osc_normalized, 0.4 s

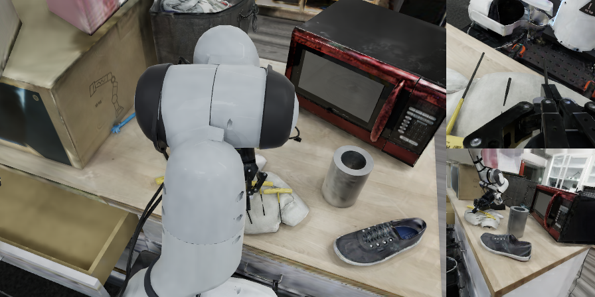R 329 13 64, -75 -37 -54, -51 85 13, 3. Camera -151 -93 854, 62 22 -76, 33 -94 -1

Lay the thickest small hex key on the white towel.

[-0.001, 0.005, -0.005, -0.005, 0.000, 0.000, 1.00]
